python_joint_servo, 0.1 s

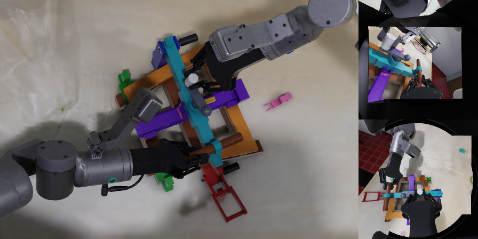R joints 86 27 -98 -73 46 5 62, 421 49 166, -23 67 -71, 90 42 9, 18. L joints -69 68 114 -116 -97 -2 -27, 296 25 120, 18 -95 -24, -67 -30 68, 17. Camera 178 198 848, 24 -18 -96, 1 -98 18
right.servo_j([1.507, 0.465, -1.716, -1.282, 0.800, 0.080, 1.085])
right.gripper.move(0.018)
left.servo_j([-1.206, 1.189, 1.984, -2.023, -1.697, -0.028, -0.476])
left.gripper.move(0.017)

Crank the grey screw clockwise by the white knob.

right.servo_j([1.506, 0.462, -1.716, -1.274, 0.804, 0.079, 1.091])
right.gripper.move(0.033)
left.gripper.move(0.004)
